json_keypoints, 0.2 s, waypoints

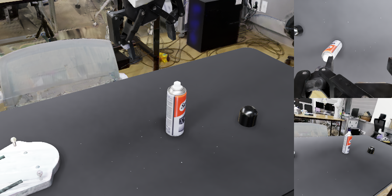R 418 157 336, 7 -24 -97, -5 97 -24, 88. Camera -139 426 611, 77 -35 -54, -42 -91 0
{"arm": {"points": [410.3, 185.3, 452.2, 421.2, 104.7, 348.9, 415.3, 209.0, 323.0]}}

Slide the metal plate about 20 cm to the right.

{"arm": {"points": [459.2, 263.1, 419.8, 468.9, 193.4, 308.8, 462.8, 299.7, 293.6]}}
